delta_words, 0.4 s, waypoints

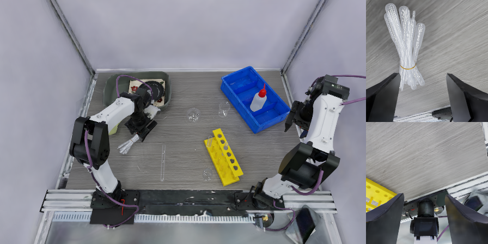R 423 744 394, 7 99 14, 88 0 -48, 54. L -234 885 458, 0 100 3, 78 2 -63, 59. Camera 951, -2 86 51, 100 2 0

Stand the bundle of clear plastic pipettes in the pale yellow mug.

R right 0 open 1 L left 22 down 6 away 18 tipaway 3 ccw 2 tipright 4 open 1
